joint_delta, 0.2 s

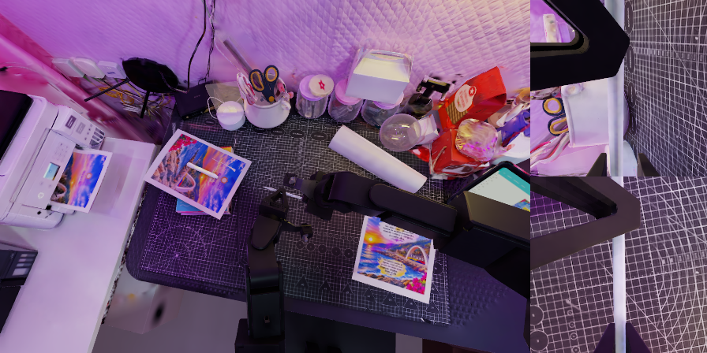R joints -61 2 83 -80 -61 4 66, 401 165 158, 8 41 -91, 98 -18 0, 5. L joints -4 -1 10 120 -101 -50 27, 409 231 146, 89 -17 -42, -42 7 -91, 16. Camera 232 195 828, 30 12 -94, 15 -99 -8

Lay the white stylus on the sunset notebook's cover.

R500500500497500499501495 L501502496504498496498484
